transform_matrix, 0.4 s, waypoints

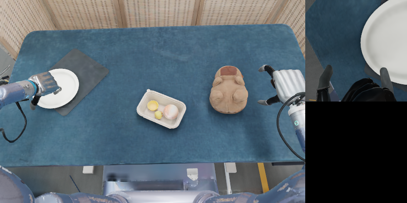R 381 -344 217, 42 45 -79, 89 -4 45, 93, tips -9 71 140, -15 153 148, -23 84 87, -35 87 69, -52 89 61. L 403 455 93, -37 17 -91, 82 -40 -41, 95, tips 34 74 136, 42 159 140, 41 86 80, 48 89 59, 62 90 47. Camera 12 7 844, 45 2 -89, 0 -100 -2
right matrix: -0.169 0.893 0.418 0.381 0.891 -0.044 0.453 -0.344 0.423 0.448 -0.788 0.217; gripper: 0.093; thumb: -0.009 0.071 0.140; index: -0.015 0.153 0.148; middle: -0.023 0.084 0.087; ring: -0.035 0.087 0.069; little: -0.052 0.089 0.061
left matrix: 0.431 0.823 -0.370 0.403 0.902 -0.395 0.172 0.455 -0.005 -0.408 -0.913 0.093; gripper: 0.095; thumb: 0.034 0.074 0.136; index: 0.042 0.159 0.140; middle: 0.041 0.086 0.080; ring: 0.048 0.089 0.059; little: 0.062 0.090 0.047

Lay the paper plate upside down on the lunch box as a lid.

right matrix: -0.169 0.892 0.419 0.381 0.891 -0.043 0.452 -0.345 0.421 0.450 -0.787 0.217; gripper: 0.100
left matrix: 0.432 0.823 -0.370 0.403 0.902 -0.395 0.173 0.455 -0.004 -0.408 -0.913 0.071; gripper: 0.093
